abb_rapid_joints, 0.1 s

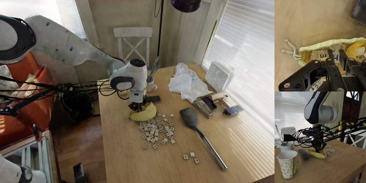R joints 49 44 -41 -110 42 137 68, 608 103 38, 0 0 -100, 100 10 0, 17. Camera 356 -335 705, 35 62 -71, 86 -51 -3
MoveAbsJ [49.0,44.2,-41.2,-109.6,42.2,137.3,68.4], vmax, fine, tool0;
g_MoveTo 17.5;

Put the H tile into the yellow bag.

g_MoveTo 30.7;
